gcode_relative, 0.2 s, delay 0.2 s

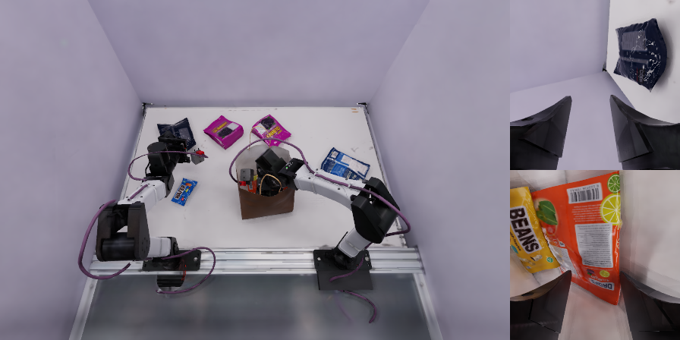R 273 -64 102, 36 26 -90, 93 -2 37, 67. L 416 331 179, 94 -10 -33, -33 3 -94, 55. Camera -163 14 969, 49 -1 -87, -1 -100 1

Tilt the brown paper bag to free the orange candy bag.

T1 G91 G1 X-0.3 Y0.5 Z0.2 A0.0 B0.0 C0.0 S67.0
T2 G91 G1 X0.0 Y0.0 Z0.0 A0.0 B0.0 C0.0 S55.3
